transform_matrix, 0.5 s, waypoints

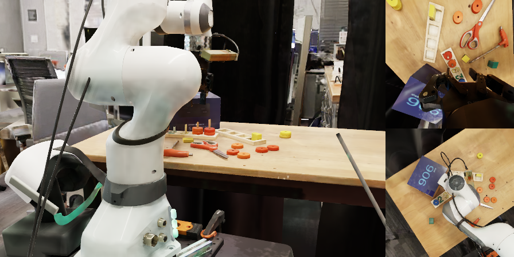R 606 138 118, -2 1 -100, -95 30 2, 58. Camera -705 -440 340, 89 40 -21, 41 -91 0
matrix: -0.303 -0.953 -0.023 0.606 -0.953 0.303 0.010 0.138 -0.002 0.025 -1.000 0.118; gripper: 0.058

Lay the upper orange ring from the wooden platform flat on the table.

matrix: -0.237 -0.971 0.002 0.621 -0.971 0.237 0.000 0.140 0.000 -0.002 -1.000 0.097; gripper: 0.059
